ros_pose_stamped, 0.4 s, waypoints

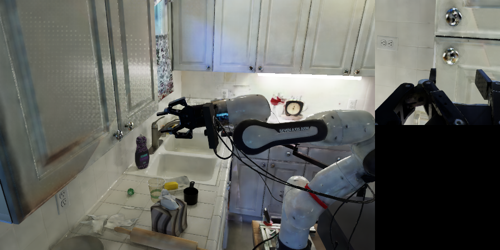R 517 87 536, 98 4 -18, 18 3 98, 56. Camera 358 871 811, 9 -94 -34, -100 -9 0
pose: {position: {x: 0.5170, y: 0.0871, z: 0.5362}, orientation: {x: 0.525, y: 0.562, z: 0.455, w: 0.448}}
gripper: {position: 0.0556}

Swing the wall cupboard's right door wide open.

pose: {position: {x: 0.6192, y: 0.0886, z: 0.5210}, orientation: {x: 0.531, y: 0.553, z: 0.460, w: 0.447}}
gripper: {position: 0.0558}
